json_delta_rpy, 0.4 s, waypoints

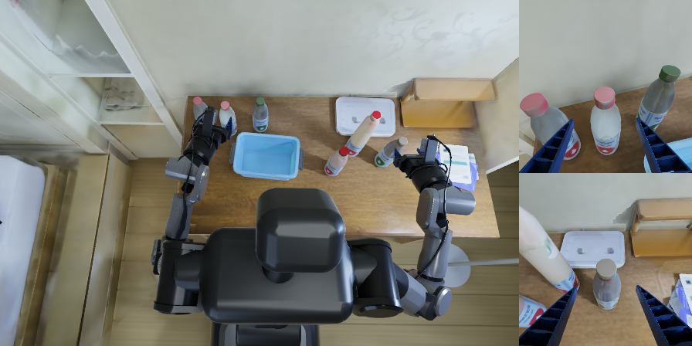R 398 -463 238, 79 0 -62, 0 -100 0, 73. L 528 187 224, 89 -24 -37, -26 -96 0, 72. Camera -12 35 1261, 30 1 -95, 1 -100 0

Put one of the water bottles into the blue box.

{"right": {"position": {"x": 1.1, "y": -0.4, "z": 0.2}, "rotation": {"roll": 0.0, "pitch": 0.1, "yaw": 0.0}}, "left": {"position": {"x": 15.1, "y": -2.8, "z": -6.2}, "rotation": {"roll": 0.0, "pitch": 0.0, "yaw": 0.1}, "grip": 0.65}}
